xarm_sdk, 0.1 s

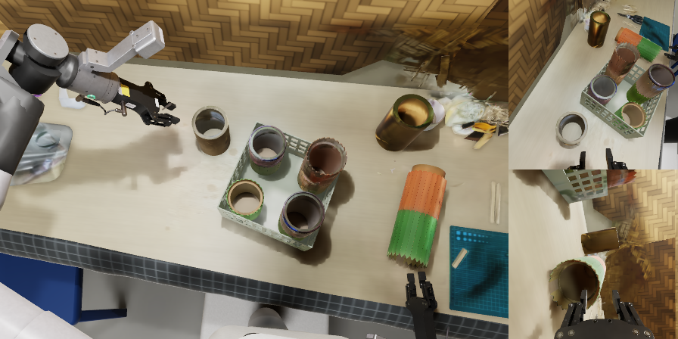R 198 -329 97, 99 9 -10, 11 -19 98, 37. L 478 265 312, 8 -59 -80, -93 -34 16, 30. Camera 173 61 1010, 27 3 -96, 10 -100 0
right.set_servo_cartesian([198.3, -329.0, 97.2, 95.6, -11.3, 94.3])
right.set_gripper_position(448)
left.set_servo_cartesian([478.3, 264.9, 312.0, 169.0, -35.0, -63.4])
left.set_gripper_position(364)

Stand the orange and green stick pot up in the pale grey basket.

right.set_servo_cartesian([200.6, -329.1, 93.0, 93.5, -7.3, 95.6])
right.set_gripper_position(442)
left.set_servo_cartesian([478.3, 264.8, 311.9, 169.0, -35.0, -63.3])
